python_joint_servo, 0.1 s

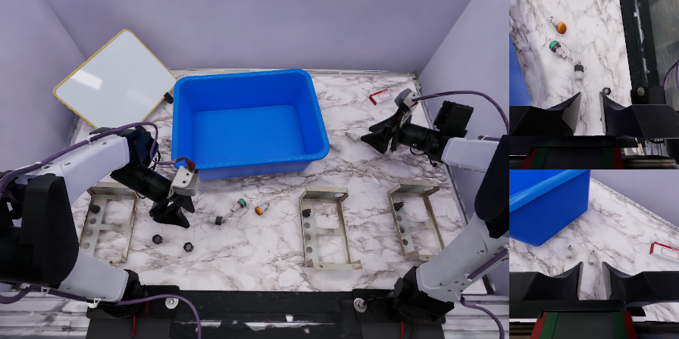R joints -18 110 58 11 -61 -37, 444 -298 66, 61 73 -32, 76 -65 -2, 42. L joints -4 93 54 -72 50 97, 187 188 71, -28 -75 -60, -95 14 26, 39. Camera -24 32 715, 47 0 -89, 1 -100 1
right.servo_j([-0.307, 1.925, 1.018, 0.194, -1.062, -0.640])
right.gripper.move(0.042)
left.servo_j([-0.072, 1.627, 0.947, -1.251, 0.880, 1.699])
left.gripper.move(0.039)

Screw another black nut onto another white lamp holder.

right.servo_j([-0.307, 1.925, 1.018, 0.194, -1.064, -0.640])
left.servo_j([-0.168, 1.520, 1.009, -1.309, 0.546, 1.300])
left.gripper.move(0.040)
